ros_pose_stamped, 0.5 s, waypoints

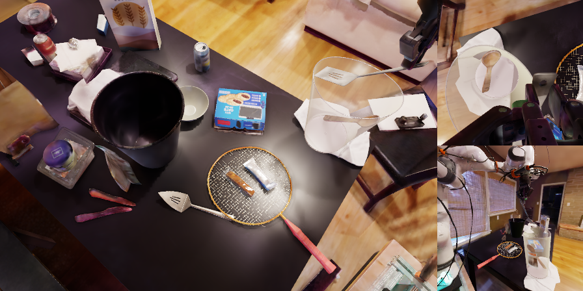R 433 -303 548, -17 -6 -98, 7 100 -7, 17. Camera 373 244 959, 35 -30 -89, -65 -76 0
pose: {position: {x: 0.4328, y: -0.3031, z: 0.5485}, orientation: {x: -0.038, y: -0.995, z: 0.032, w: 0.084}}
gripper: {position: 0.0172}

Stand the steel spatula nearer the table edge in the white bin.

pose: {position: {x: 0.4113, y: -0.3578, z: 0.5394}, orientation: {x: 0.018, y: -0.995, z: 0.010, w: 0.102}}
gripper: {position: 0.0000}
